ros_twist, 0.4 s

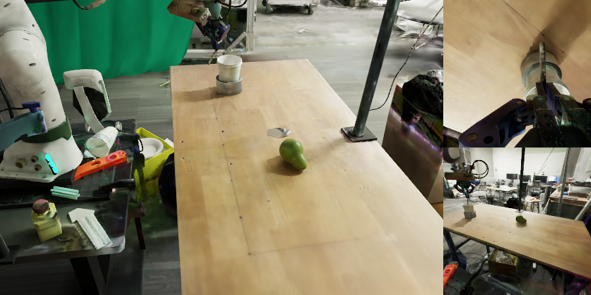R 487 238 203, 20 20 -96, -66 75 2, 5. Camera 403 -874 612, 7 81 -59, 100 -9 0

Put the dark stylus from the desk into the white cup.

twist: {linear: {x: 0.079, y: 0.122, z: 0.008}, angular: {x: 0.11, y: -0.17, z: 0.09}}
gripper: {position: 0.000}
